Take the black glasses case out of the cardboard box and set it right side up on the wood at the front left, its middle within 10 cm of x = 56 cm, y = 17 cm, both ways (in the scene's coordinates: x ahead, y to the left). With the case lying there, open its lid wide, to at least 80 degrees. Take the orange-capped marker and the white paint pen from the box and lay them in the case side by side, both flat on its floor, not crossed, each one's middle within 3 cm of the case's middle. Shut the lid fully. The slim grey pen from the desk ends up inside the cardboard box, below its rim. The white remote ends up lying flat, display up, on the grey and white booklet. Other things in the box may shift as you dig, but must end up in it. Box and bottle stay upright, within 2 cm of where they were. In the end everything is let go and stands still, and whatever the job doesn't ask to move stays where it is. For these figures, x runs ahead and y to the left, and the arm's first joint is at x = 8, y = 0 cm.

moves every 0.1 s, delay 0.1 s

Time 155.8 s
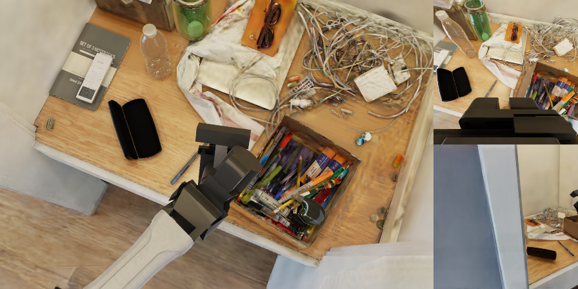C575 R507718291513576564599496485000

R508481507513504493505
R503478498517505491506
R496473489519506491500
R491478478519506491514
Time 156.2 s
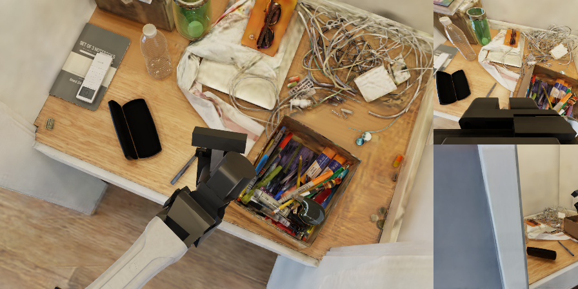C575 R505717290517569570598494482004

R493484471519507492509
R499491477515506493505
R503504478513506495508
R505515480512506495510
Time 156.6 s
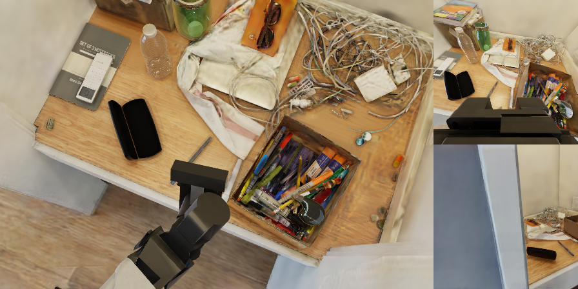C575 R501715281524559577597491477015

R503515482509505497505
R505520484507505499500
R508520487507505499500
R507522487506505500500
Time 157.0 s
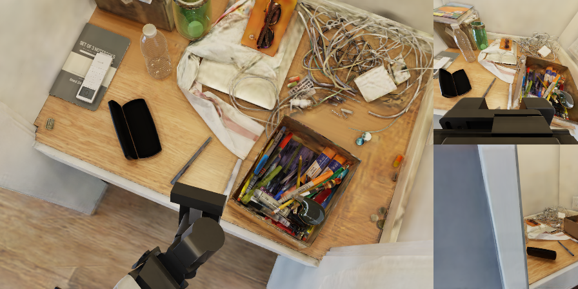C575 R501722276528554579596492472021

R505531486503505503500
R505534489501505503500
R503538490500504504500
R502543490499504506500
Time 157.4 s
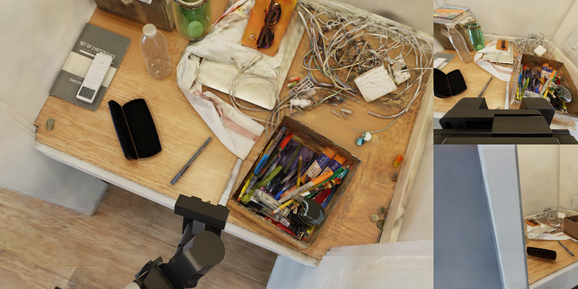C575 R504727273531550581594493468022

R502541491499504506500
R502535493500504505500
R501529494501504504500
R500524493501503504500
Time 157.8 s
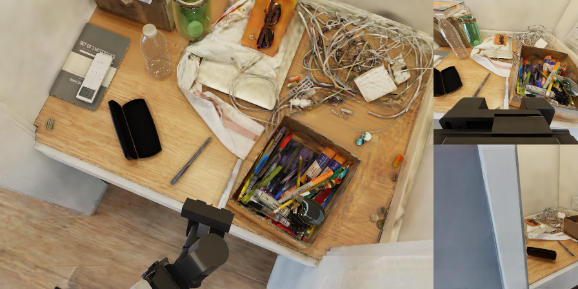C575 R505735272532551580594495466022

R501523494501503503500
R501523494501503503500
R500526495501503503500
R500527495501504504500
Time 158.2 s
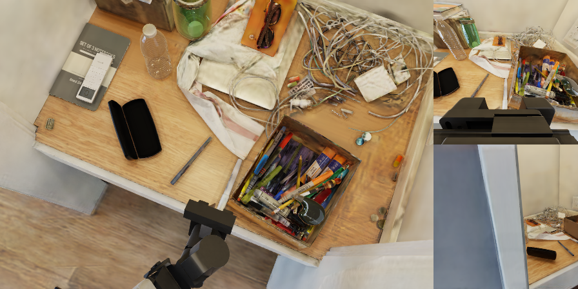C575 R506736273533549581594495465022

R499527494501504504500
R499523494500503504500
R498520493499503504500
R498517492499503503500
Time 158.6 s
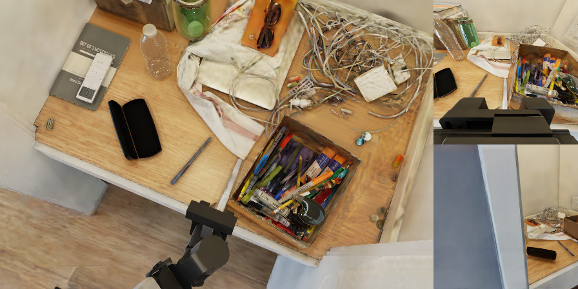C575 R507738274534547582593497464022

R497517492499502503500
R497518491498502504500
R496519491498502504500
R496518491498502504500
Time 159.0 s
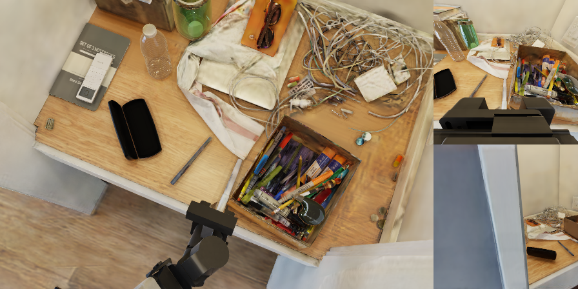C575 R507739273534546582593497463022

R497513494498501503500
R499505498
R501498501
R502497501
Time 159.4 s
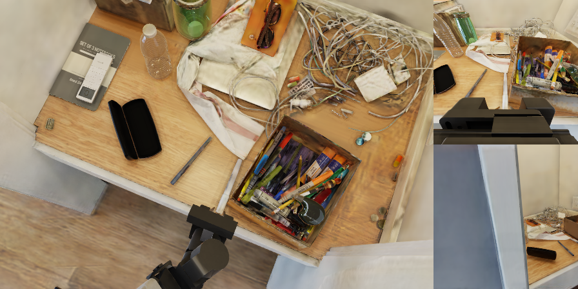C575 R505743271533549580593499462022

R502498501
R502497501
R501497501
R501498501
R502498501
R501498501
R502498501
R501498501
R501498501
R501498501
R501498501
R501498501
R502498500
R501498501
R503505503500500500506
R504512505500500500506
R504516506
R502520505
R501518503
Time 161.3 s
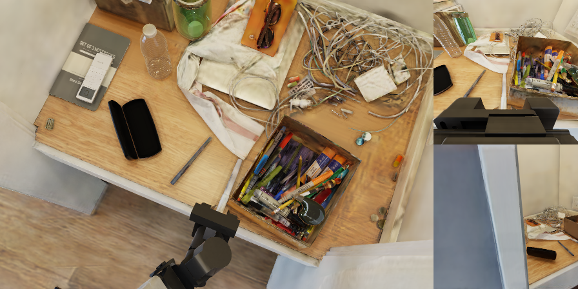C575 R507746272533549580593499462028

R502513504
R502510505
R502509505
R501511505
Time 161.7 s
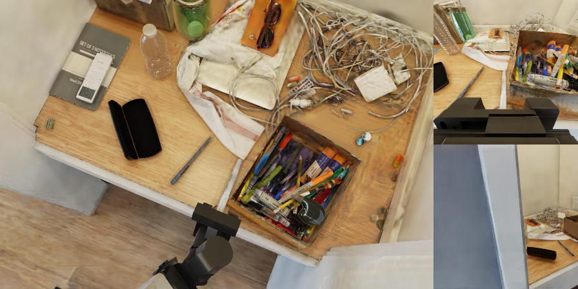C575 R507749273533549580593499462028

R500511505
R499510505
R498507504
R498504503
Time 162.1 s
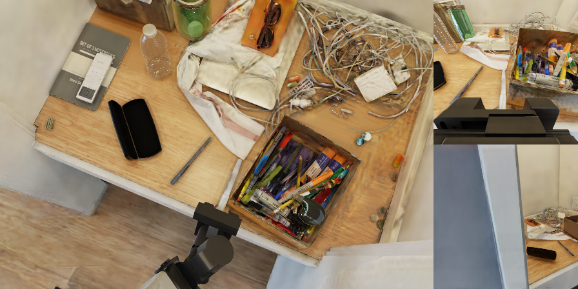C575 R508751274533549581593499462028

R498504503
R498505502
R498505502
R498505502
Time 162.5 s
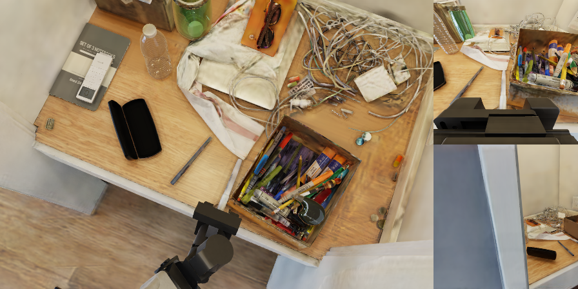C575 R508751274533549581593499462028

R498504501
hold
hold
hold
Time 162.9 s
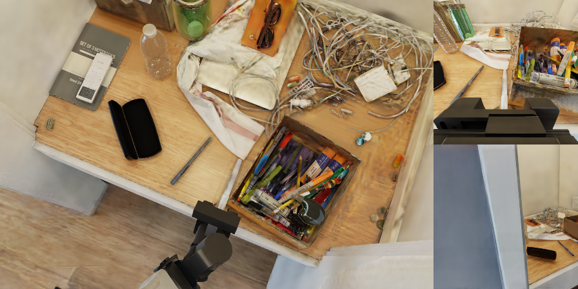C575 R507752274533549581593500462028

hold
R498500500500500500483
R497500501500500500483
R492500503500500500483
R490500503500500499486
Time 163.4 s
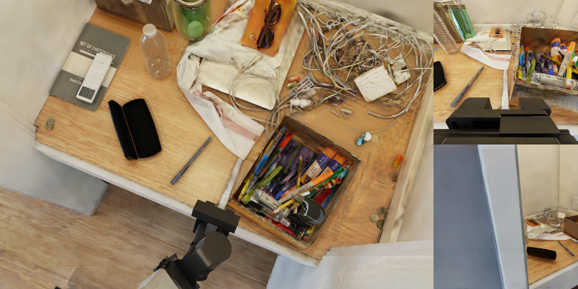C575 R507752275533549581593500462014

R483500505500500500487
R479501505500500500487
R479500503
R483500499
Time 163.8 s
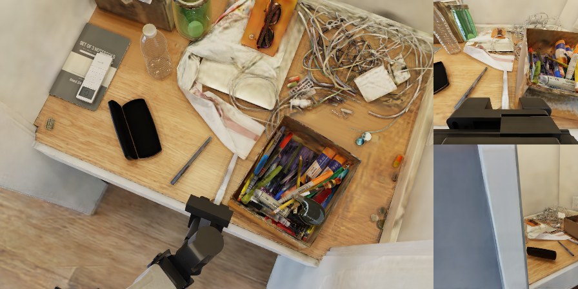C575 R503752278534548581593498462013

R484500497
R483500497
R481500498498499503490
R479500498498499503490
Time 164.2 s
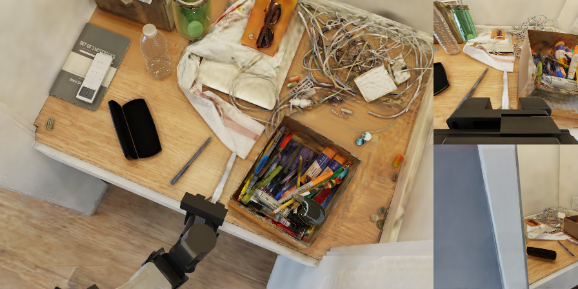C575 R503752279536547580592497460013

R477500498498498504490
R478499498498498504490
R482499496498499503490
R485499494498499503490
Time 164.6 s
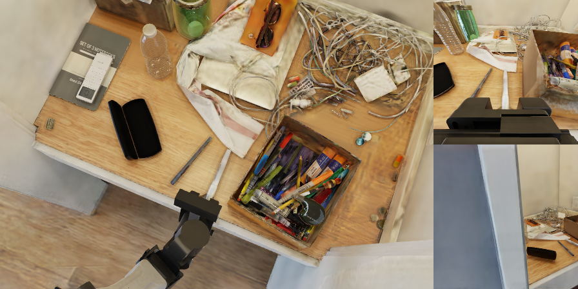C575 R499752281535547581592497462013

R488499493498499503490
R489499492498500503490
R489499492499499503490
R489499492498499503490
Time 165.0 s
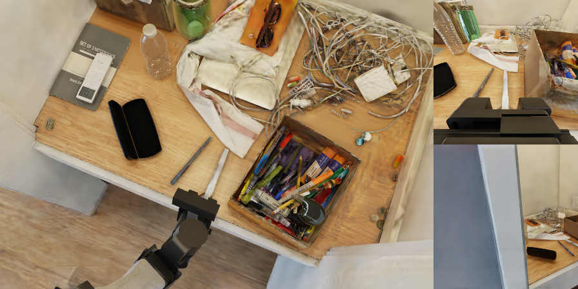C575 R498752281535547581592498462013

R491499494
R495500497
R497500498
hold
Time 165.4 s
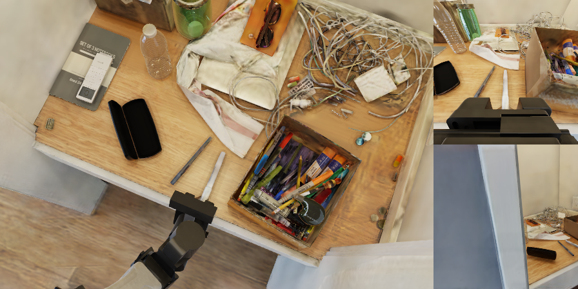C575 R496752279534549580592499462013

hold
hold
hold
hold
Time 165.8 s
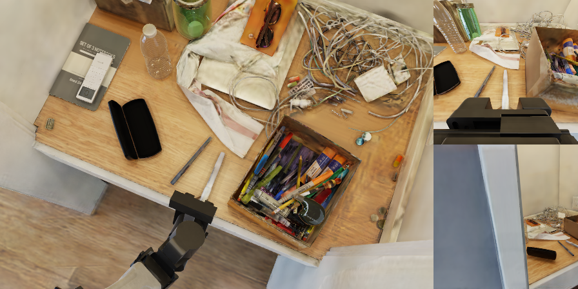C575 R496752279534549580592499462013

R500500500500500500514
R500500500500500500514
R500500500500500500514
hold
hold
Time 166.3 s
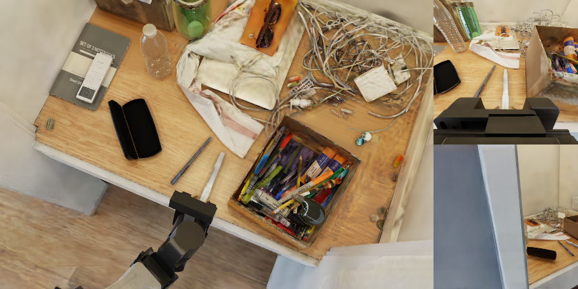C575 R496752279534550580592499462027

R501499501
R501499501
R500501500498500501500
R498504498496500502500
R499504499495500503500
R500503501495500503500
R501502502495500502500
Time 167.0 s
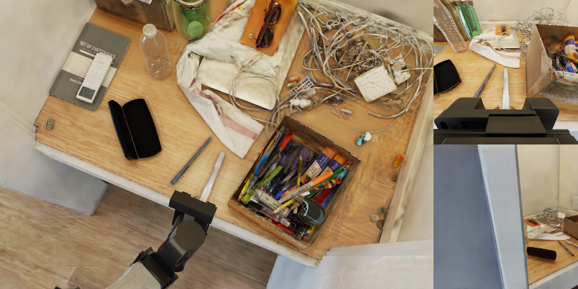C575 R495752278533552579592500462027

R502501503495500502500
R503501504495500501500
R503500505495500501500
R504500506495500500500
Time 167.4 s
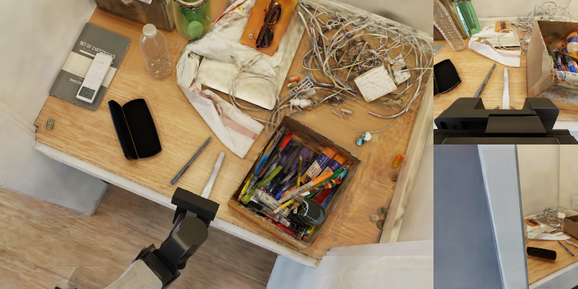C575 R495752279531555577592501462027

R505499506495500500500
R507498508496500499500
R510497508497500498500
R511498508498501497500
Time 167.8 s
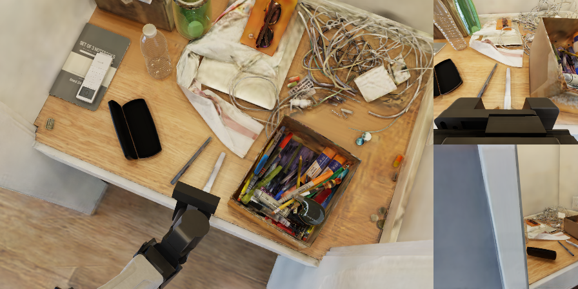C575 R495752280529558576593502463027

R511501508497501498500
R510504508496501498500
R510507508495501499500
R509510505495501499500
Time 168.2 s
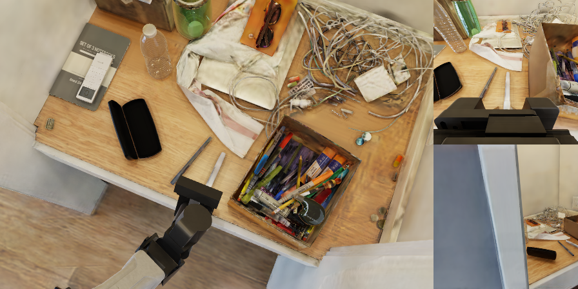C575 R496749283530558576593501463027

R507514501495501500500
R505517498495501500500
R504517498496500500500
R505516499496500500500
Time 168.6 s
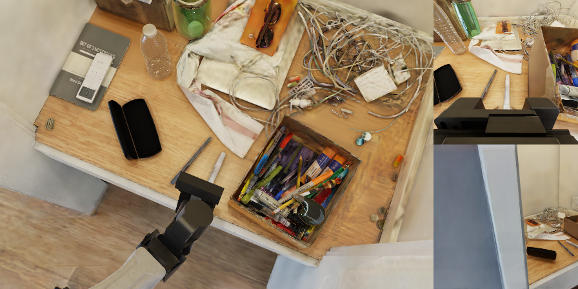C575 R497748284530558576593501463027

R505516499496500500500
R505513499497501499500
R504506499
R504500501
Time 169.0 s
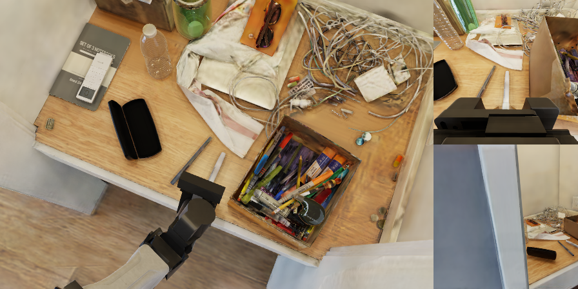C575 R497753283529561574593501463027

R504499501
R503499501500501499472
R503500501500501499472
R502499501500500499486
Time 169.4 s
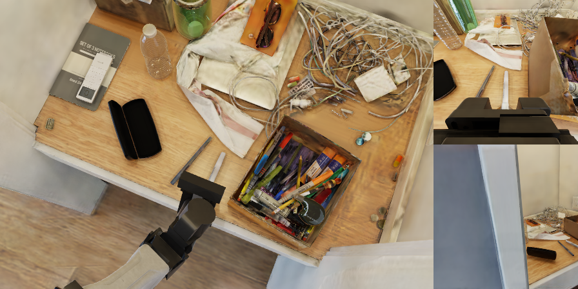C575 R498752283530561573593500462014

R501500501500500500487
R500500501500500500487
R500500501500500500487
hold
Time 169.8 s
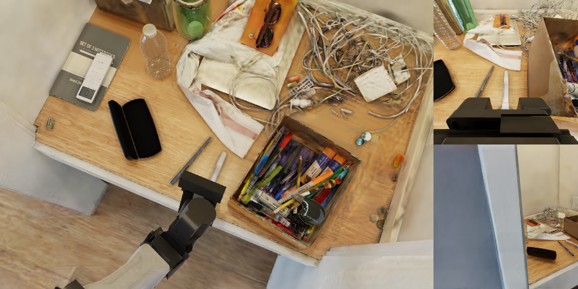C575 R498753284531561573592499462013

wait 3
R490495496497499504490
R480491491494498508490
R470476497496493510490
R461461503500488511490
R459456513503483511490
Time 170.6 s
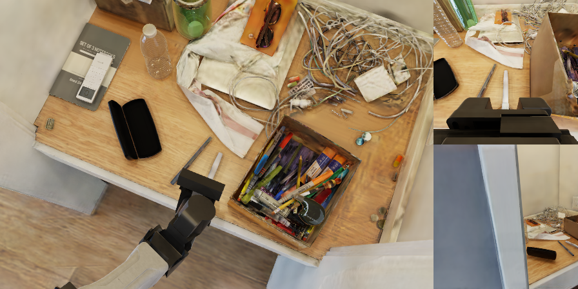C575 R493751283525567570593503465013

R461453523507480511490
R460459529508477511490
R456467529507476512490
R453478527505475513490
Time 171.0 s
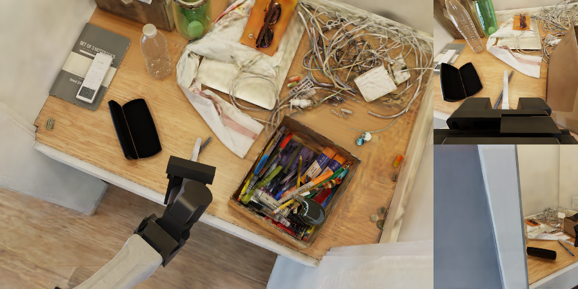C575 R486742290509565576597511479013

R452487525503475515490
R453500522501475516490
R453508518498476517490
R459509518498479515490
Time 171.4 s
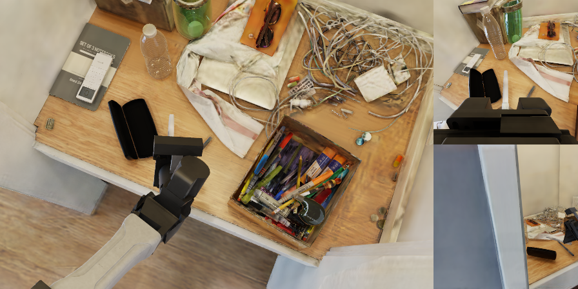C575 R474738302482561577597523505013

R467504519500482512490
R475499518501485509490
R483496509502490507490
R485497507501491506490
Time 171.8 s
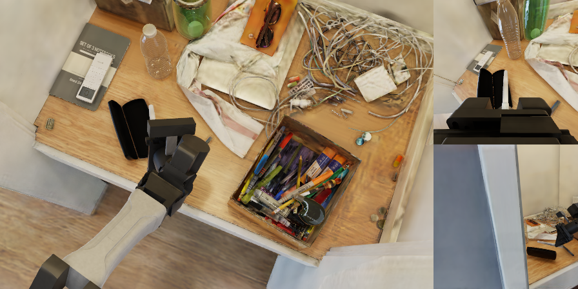C575 R467740309467560573594529518013

R486499505501492507490
R487501508501491506490
R486501507501491506490
R487500503501493506490
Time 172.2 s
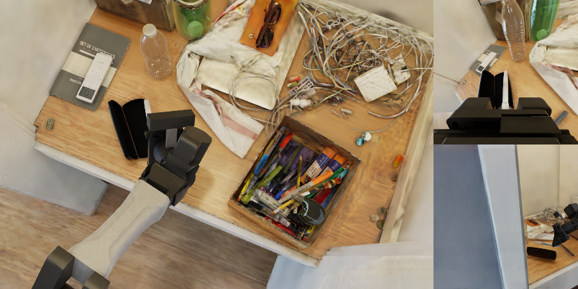C575 R466741311463559572592531522013

R487499501500493506490
R487500500500492507490
R487501502500491507490
R486502500500491507490
